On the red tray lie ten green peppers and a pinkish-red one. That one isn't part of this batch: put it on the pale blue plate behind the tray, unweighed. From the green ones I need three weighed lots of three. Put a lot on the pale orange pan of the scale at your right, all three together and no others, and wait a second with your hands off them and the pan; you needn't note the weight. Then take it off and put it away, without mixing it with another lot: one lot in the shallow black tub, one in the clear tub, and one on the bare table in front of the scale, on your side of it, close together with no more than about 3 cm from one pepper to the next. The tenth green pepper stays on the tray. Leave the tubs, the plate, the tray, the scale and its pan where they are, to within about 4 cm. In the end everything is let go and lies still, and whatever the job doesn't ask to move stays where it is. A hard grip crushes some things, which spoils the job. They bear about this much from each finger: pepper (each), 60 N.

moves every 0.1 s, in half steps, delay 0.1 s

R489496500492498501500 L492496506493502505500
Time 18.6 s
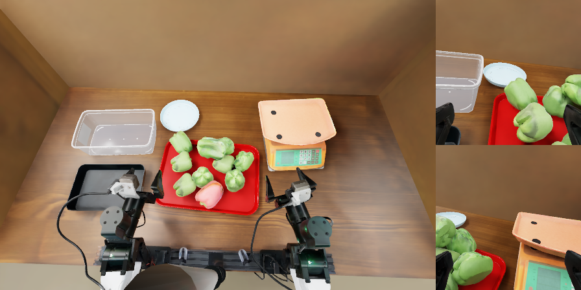C561 R551655311478498598597490522096 L442661317515507599598485486096

R478490500484494503500 L484492509488504512500
R472476501480494504500 L479480513484508518500
R474444500485496506500 L486450513490514522500
R472438501483498507500 L490442513490518524500
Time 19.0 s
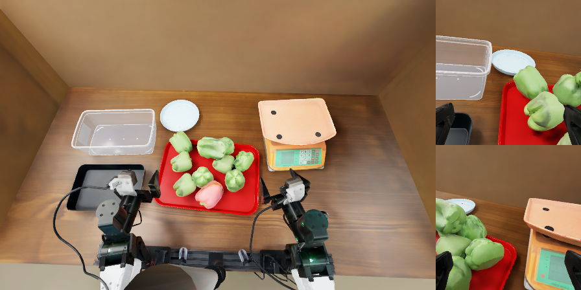C561 R546658311472513595595494529096 L437664319513522597599488490096

R473442503479500507500 L491446515490522524500
R469442504479500507500 L486446519490522524500
R470440506477502508500 L484446524490524524500
R467438510476504506500 L482444525493526525500
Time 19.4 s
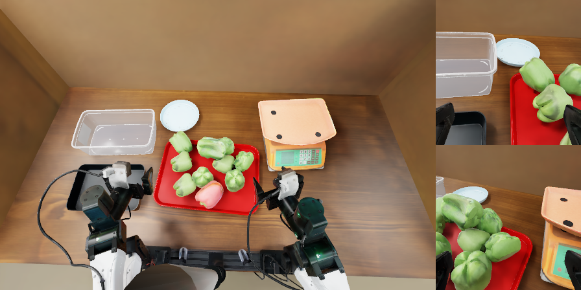C561 R539655311466531589594500535096 L433662321517536592599493484096

R462436514474504506500 L480442524495528524500
R460434513474506505500 L478442525497530523500
R459436511473506503500 L478440525497532523500
R457434512473508503500 L476440525499534522500
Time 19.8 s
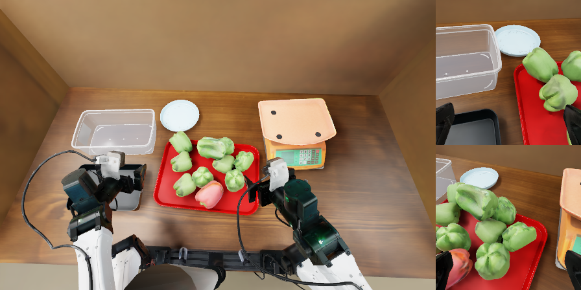C561 R531651311465551578593506537096 L428659324524549584597496475096

R456432514476510504500 L473438529501534523500
R456434514477510503500 L471438530504534520500
R458438513479510502500 L469440530504534520500
R460438513484510503500 L471442530507534517500
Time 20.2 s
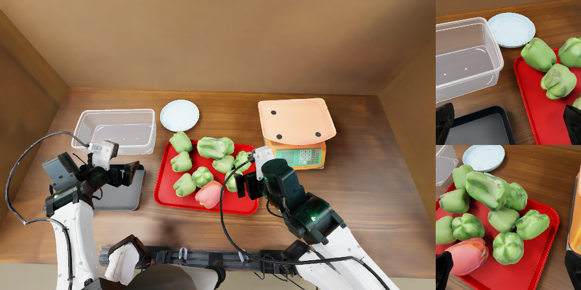C561 R523647311469569566593509535096 L423656327533559574592496462096

R462440514487510501500 L469444530509534516500
R466446512489510500500 L472448527510532513500
R466448512489510500500 L472450527512530512500
R468452511491508499500 L472450527514528512500
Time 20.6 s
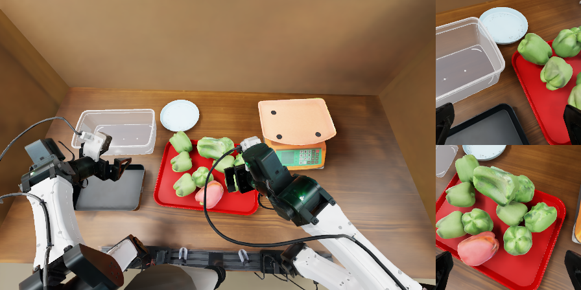C561 R517643311473578557594509532096 L419652329541563565586495450096

R469454513493508499500 L472452527515528509500
R472456512495508498500 L474456526514526507500
R472458512495508498500 L474458526516524506500
R474460511497508499500 L476460525516522506500
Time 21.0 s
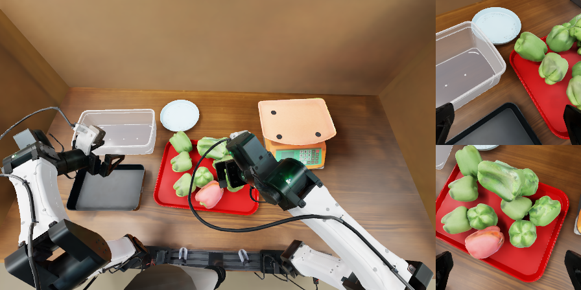C561 R513640312478584549595508530096 L416649331548565559580495440096

R474462511497508499500 L475460524517520504500
R477464508497506499500 L475462524516520502500
R479464507497506497500 L475464524516520502500
R481464506498506496500 L477464523516520502500
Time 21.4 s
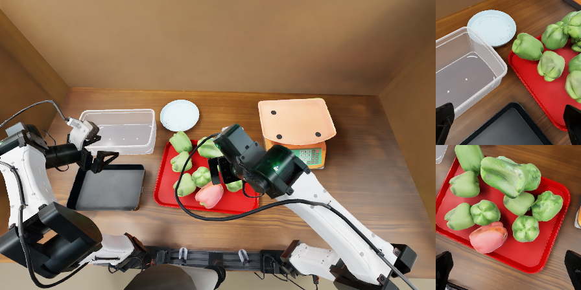C561 R510638311482588543596506528096 L413647333554564554574494433096

R479464507498506496500 L478464520518518501500
R486470508502506499500 L478466520517518499500
R491476510506506504500 L479466518517518499500
R497478508508504503500 L482472519518512501500
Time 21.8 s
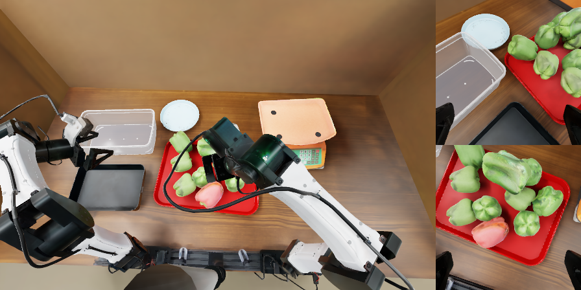C561 R507636311485590540596504527096 L411644334561563549568492427096

R497478508508504503500 L485478517519508503500
R497478508508504503500 L492478512516504502500
R496478506508504503500 L492478512513502499500
R498484505505502502500 L492480512510500498500
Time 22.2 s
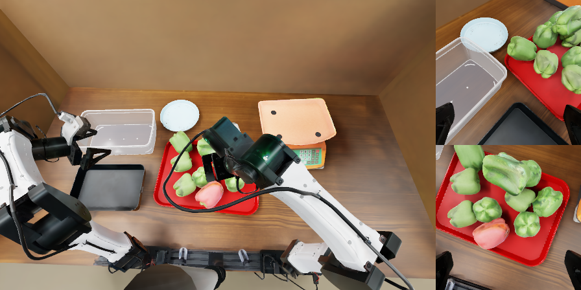C561 R507634312485589542597505526096 L410644335562562549565495424096

R500490504 L492480512510498498500
R501496502 L495486509508498499500
L496490506
L498494505
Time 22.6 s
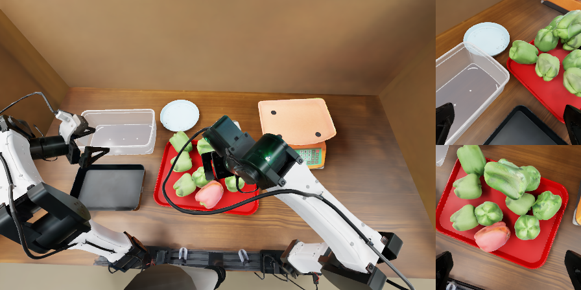C561 R507633312484589544597505525096 L409642336562559551565497424096

L499496503
hold
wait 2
R503518512502484499500
R504534524504466498500
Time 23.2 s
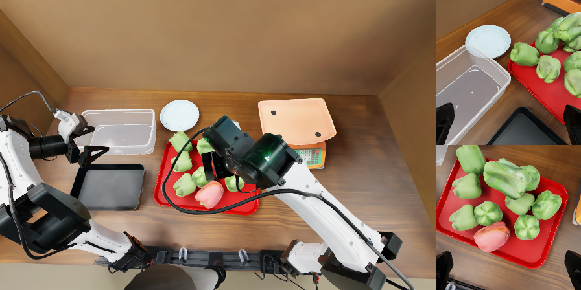C561 R506633313484588544596505526096 L409641336562559552565498424096

R502562540505440496500
R502578547508420494500
R496584552516406496500
R492588549520396496500
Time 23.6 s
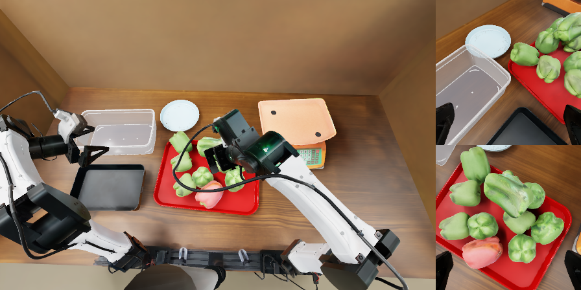C561 R507644326473585545587501550096 L409641336562559552565498424096

R488584544526394495500
R485588541531394496500
R482588534529406496500
R483584527527416497500
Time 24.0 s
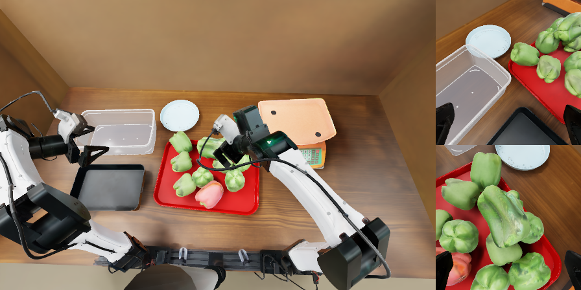C561 R507656338455578544557487581096 L409641336562559552565498424096

R484554504517440499500
R488532488507460501500
R490516482502476504500
R494514485500484504500
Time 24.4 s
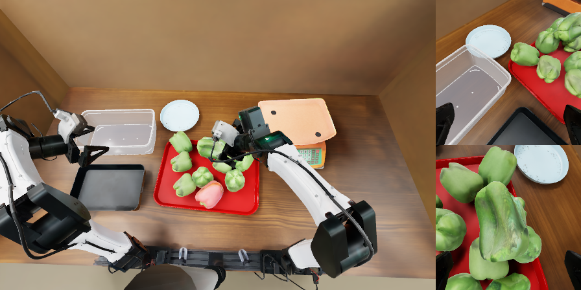C561 R505661341448575540538479590096 L409641336562559552565498424096

R497514488497490503500
R499514487497492503500
R500512489497494503500
R500508494
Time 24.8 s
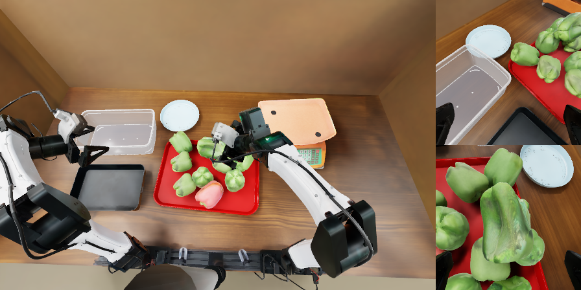C561 R505662340446575537535480592096 L409641336562559552565498424096

hold
hold
hold
hold
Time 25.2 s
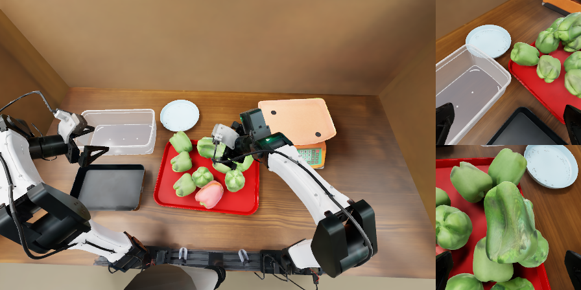C561 R505662339444575536534481592096 L409641336562559552566498424096

hold
R491516508
R481532517
R471554523
R466570523492502497500
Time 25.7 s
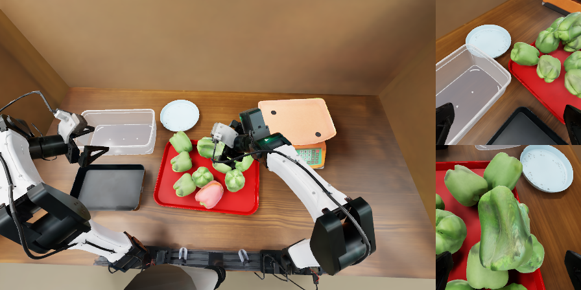C561 R503665343443573539534478591096 L409641336562559552566498425096

R461572521492502497500
R458568520494502496500
R464560517494504496500
R470554517496504495500
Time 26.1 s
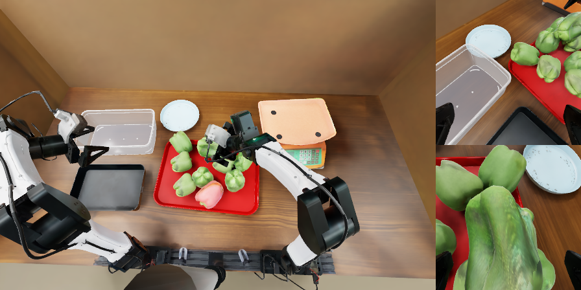C561 R497675347443574536533481592096 L409641336562559552566498425096

R476540515498506496500
R477532512498504496500
R483520507
R488514503
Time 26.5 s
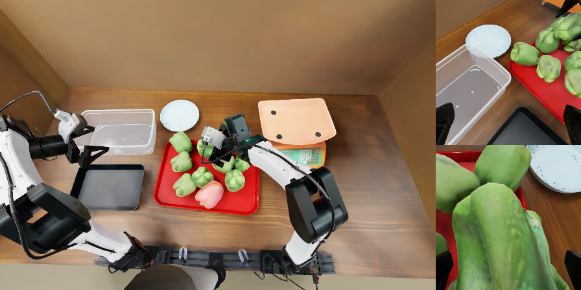C561 R494681348443574535533482592096 L409641336562559552566498425096

R492502506
R492498506
R492498506501504497494
R492498506501504497494
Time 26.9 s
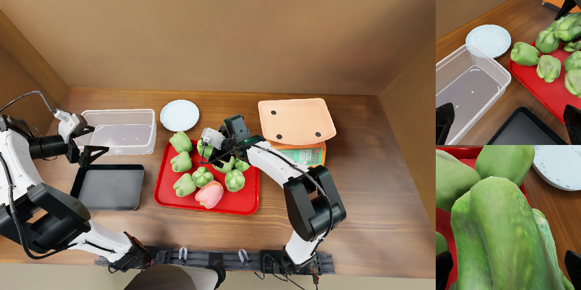C561 R494682348444575535534482592093 L409641336562559552566498425096

R492498506502504499488
R494496507502502499488
R493496505500502500488
R495496504500500500488
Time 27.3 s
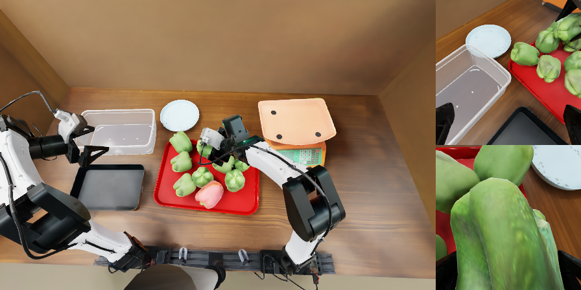C561 R493682348445575536535482592077 L409641336562559552566498425096

R498496505502500499488
R502496506502500499488
R502496506502500499488
R502496504502500499494
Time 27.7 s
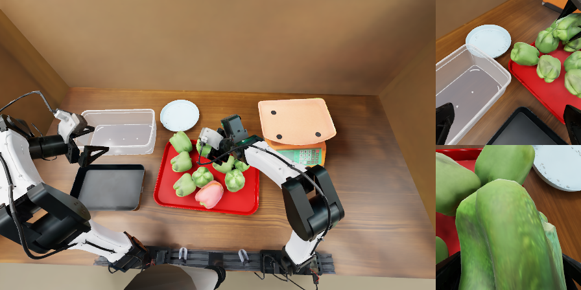C561 R493682349445575536535482592073 L409641336562559552566498425096

R502498504502500499494
R500480500505500502494
R498462496509500505504
R496428495515500509500
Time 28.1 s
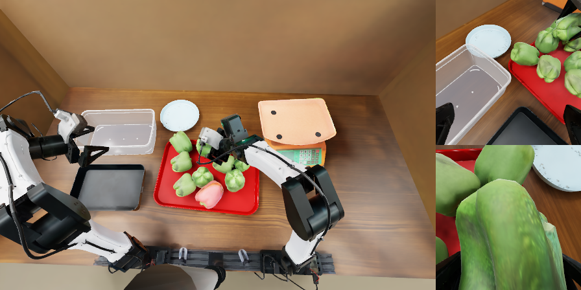C561 R493682349444575536535482592073 L409641336562559552566498425096

R493394494521500515500
R492398492521500515500
R492416491516498513500
R493448490508498509500
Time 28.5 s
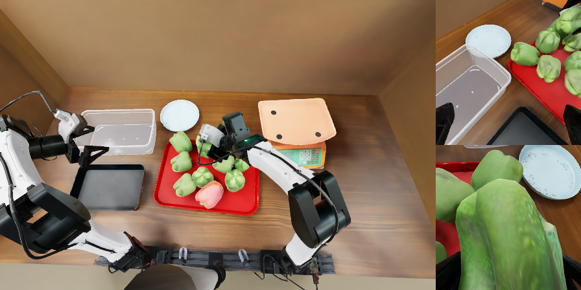C561 R493673349443571542536476590073 L409641336562559552566498425096

R495464489505498507500
R495466489505498507500
R496466491505498507500
R496468491505498507500
R496476491504498505500
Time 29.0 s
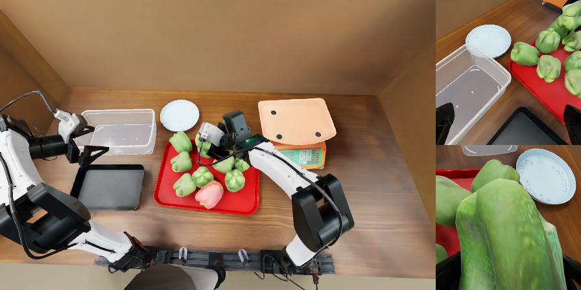C561 R493670349442569543537475589073 L409641336562559552566498425096

R496490491
R497504493
R498510494
R500510496
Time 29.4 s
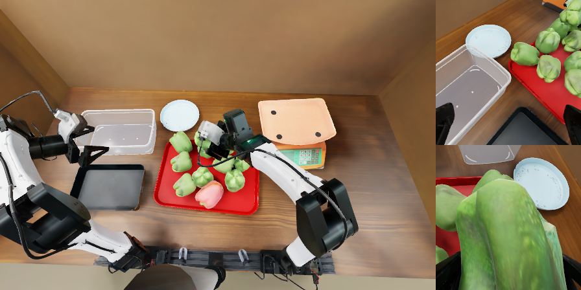C561 R492667349441568544537474589073 L409641336562559552566498425096

R500510496
R501508497
R500506500
R500504500
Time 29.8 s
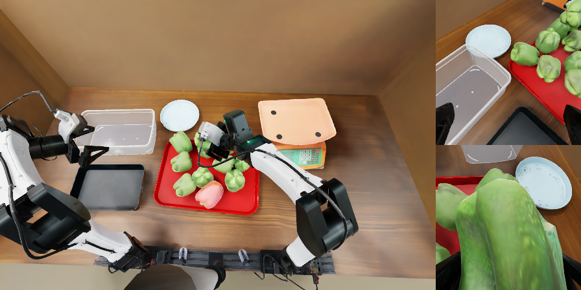C561 R492668348441568543536475590073 L409641336562559552566498425096

hold
R500504500
hold
R525456502508512508500
R550412505514526513500
R598400521516538513500
R640406549517546510500
R674454561510552502500
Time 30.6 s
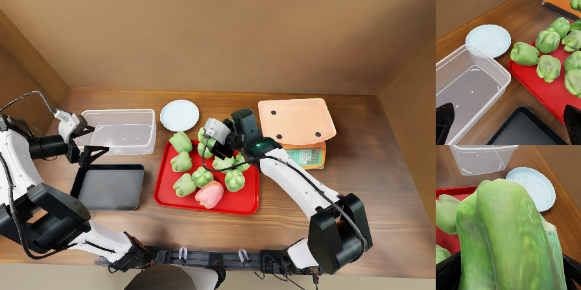C561 R502654349441559556549471582073 L409641336562559552566498425096

R680492556501552497500
R677506549496550495500
R678498546498548496500
R677490544498548496500
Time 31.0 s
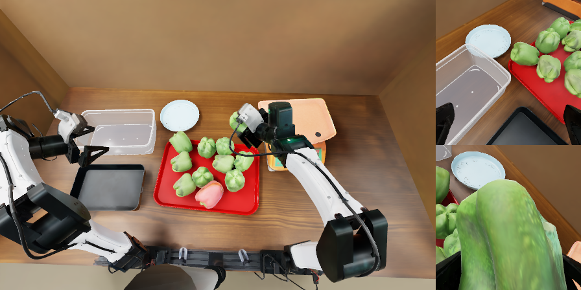C561 R531654359458559569569472567073 L409641336562559552566498425096

R677486544498546496500
R674482546498546496500
R676474558500546496500
R678482561498546496500
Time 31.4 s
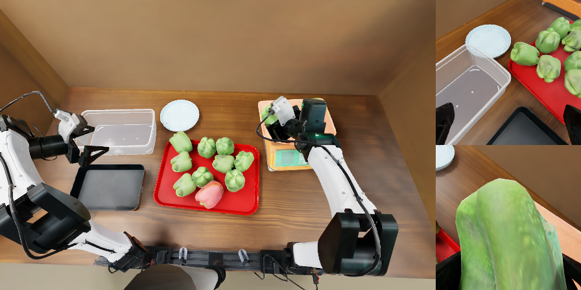C561 R559653364476561576583473548073 L409641336562559552566498425096

R681492563497546497500
R677508560492546497500
R672522557488546498500
R621552534483536501500
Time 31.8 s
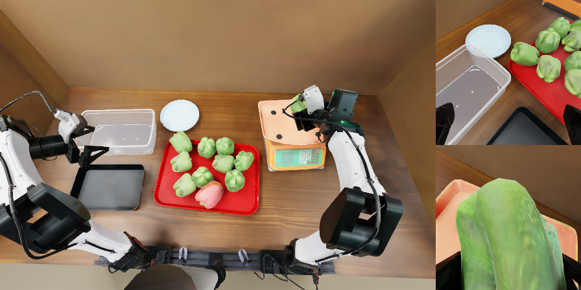C561 R585654373493564577592475530073 L409641336562559552566498425096

R574574510481526501500
R537576500481516501500
R524574501483510501500
R522574501483510501500
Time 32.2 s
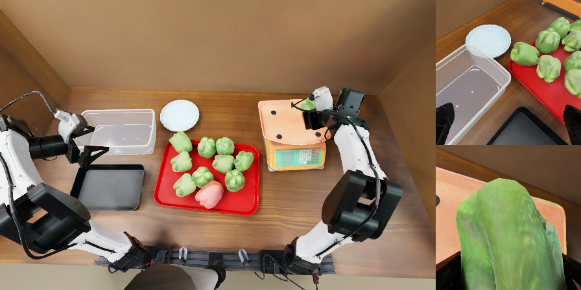C561 R592662374498569573595478524073 L409641336562559552566498425096

R522574500483508501500
R522564500485508500500
R519554499487506499500
R519542499488506498500
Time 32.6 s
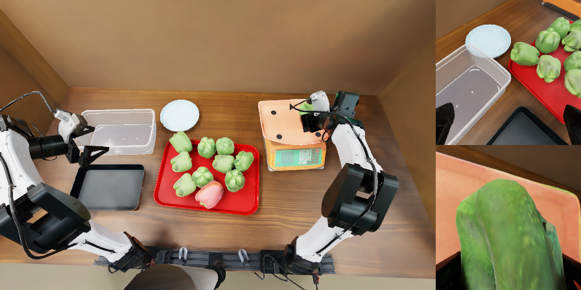C561 R592669375497572569595481524073 L409641336562559552566498425096

R519534499490506498500
R519528499492506497500
R519526499492506497500
R519526499492506497500
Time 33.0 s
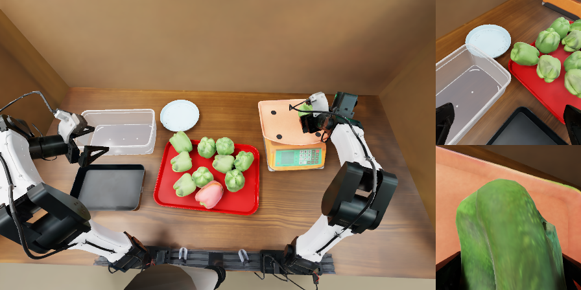C561 R592670375497573568595481524073 L409641336562559552566498425096

R517522499495506498500
R513510499
R511500500
R511498500
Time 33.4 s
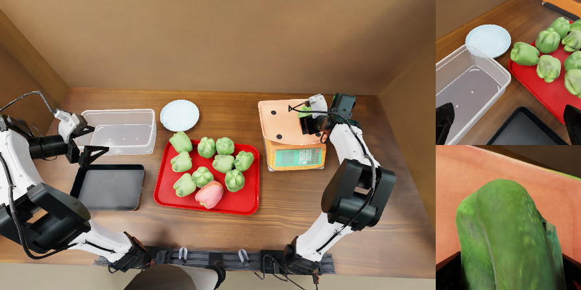C561 R593673374498575566595481523073 L409641336562559552566498425096

R508500499
R506498500
R506498500
R504500500
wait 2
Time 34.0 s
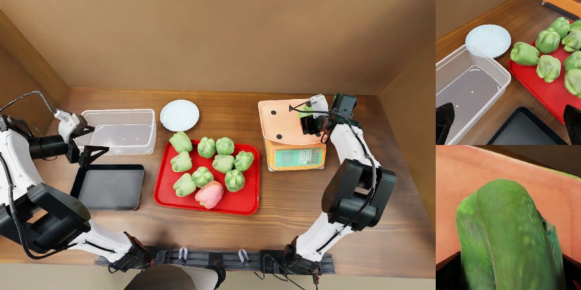C561 R594673374499575566596481523073 L409641336562559552566498425096

hold
hold
hold
hold
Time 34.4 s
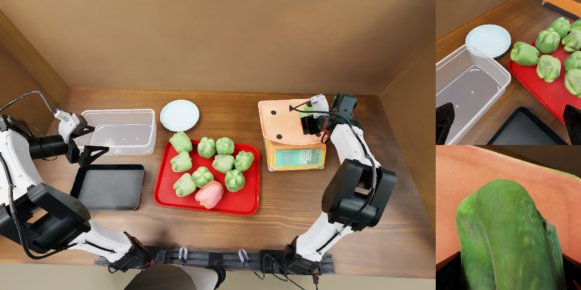C561 R594673374500575566596481522073 L409641336562559552566498425096

R498498501500498500521
R496500502500498500521
R496500502500498500512
R496498502
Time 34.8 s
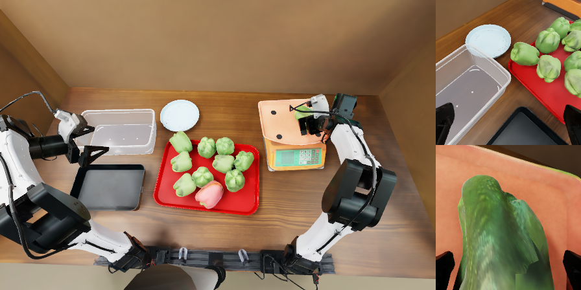C561 R595673374500575566596481522093 L409641336562559552566498425096

R496498502
R496498502
R495476498504498500500
R492454492510498498500
R493416488518498497500
R491378484526498494500
R459352476531494496500
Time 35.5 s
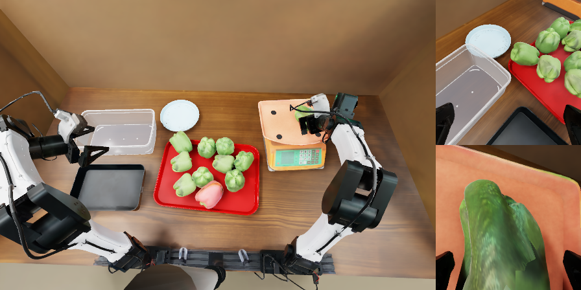C561 R595667374502572569595478521093 L409641336562559552566498425096

R430352469530488498500
R381402466518484506500
R338454466503478512500
R316504465492476517500
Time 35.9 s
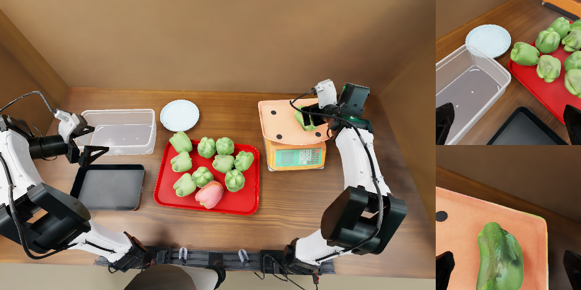C561 R581646372497561579593473524093 L409641336562559552566498425096

R323524462485480517500
R332526458485486515500
R336518456486488513500
R338514456486488513500
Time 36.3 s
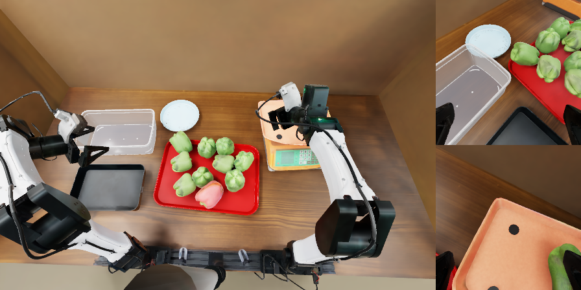C561 R551650369481566573590482539093 L409641336562559552566498425096

R342514456485490511500
R346514459484490509500
R346512465484492509500
R344512475483492507500
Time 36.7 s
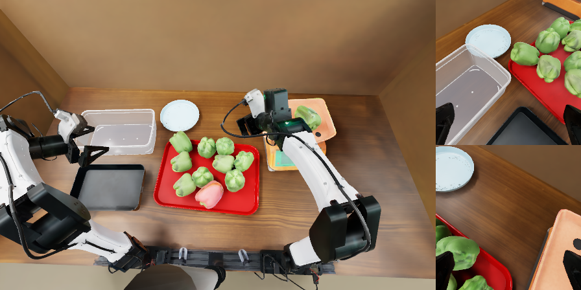C561 R523652362471570565586489551093 L409641336562559552566498425096

R345516477483492505500
R344526479481492501500
R344534481482492499500
R353552482479492496500
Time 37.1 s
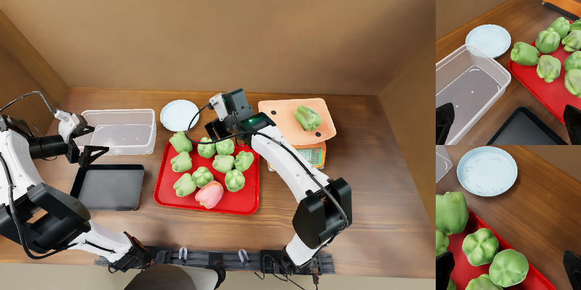C561 R495656359464576554580496559093 L409641336562559552566498425096

R364570482477492492500
R393576482479494492500
R412574483481496491500
R439560480485496491500
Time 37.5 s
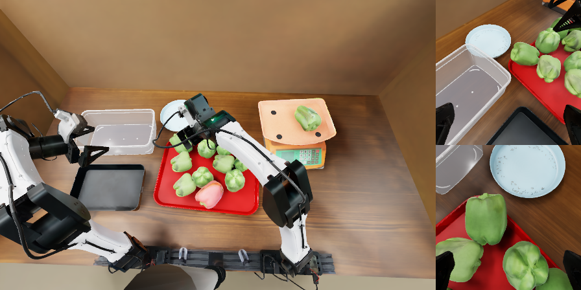C561 R475669356465584541576500565093 L409641336562559552566498425096

R453546481490498491500
R471526484493498494500
R483510490
R492502492
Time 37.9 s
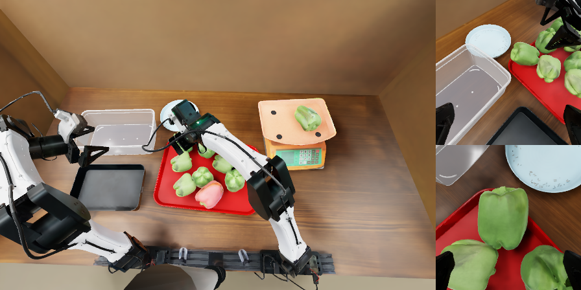C561 R470675355467587536575501566093 L409641336562559552566498425096

R495500493
R497504493
R497504493
R495502493
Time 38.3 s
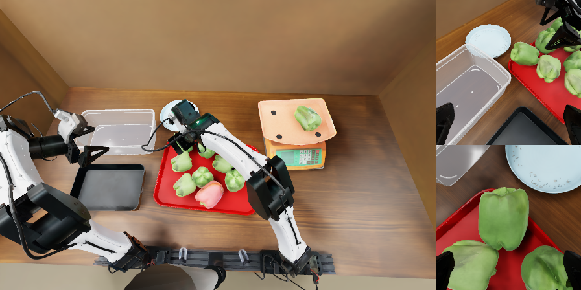C561 R470675354467587536575501566093 L409641336562559552566498425096

R495502493
R497502497
hold
hold
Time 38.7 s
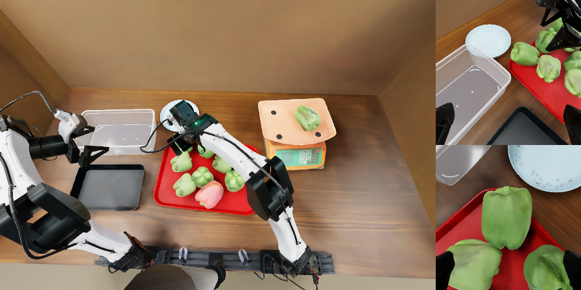C561 R469675354468587536575500566093 L409641336562559552566498425096

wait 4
R492512508
R484522518497500497500
R481532521496500495500
R480536519496500495500
R481536517496500495500
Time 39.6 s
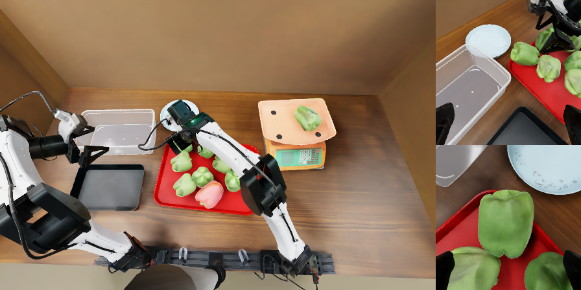C561 R467680357470589534575500566093 L409641336562559552566498425096

R481536517494500496500
R479544518494500496500
R480552519
R481554517
